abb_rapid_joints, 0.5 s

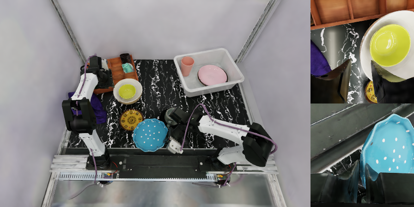R joints 54 77 47 -40 -44 -99, 91 -23 103, -42 61 -68, 43 79 44, 9. L joints 4 103 86 -42 8 -8, 430 308 142, 53 -10 -84, 11 -98 19, 32. Camera -186 23 975, 51 1 -86, 1 -100 -1
T_ROB_R: MoveAbsJ [53.6,77.2,46.9,-40.3,-44.4,-99.4], vmax, fine, tool0;
T_ROB_R: g_MoveTo 9.2;
T_ROB_L: MoveAbsJ [4.2,103.1,86.3,-41.5,8.0,-7.6], vmax, fine, tool0;
T_ROB_L: g_MoveTo 31.5;

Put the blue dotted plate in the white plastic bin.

T_ROB_R: MoveAbsJ [53.5,77.8,46.7,-38.3,-46.1,-100.6], vmax, fine, tool0;
T_ROB_R: g_MoveTo 0.0;
T_ROB_L: g_MoveTo 31.7;
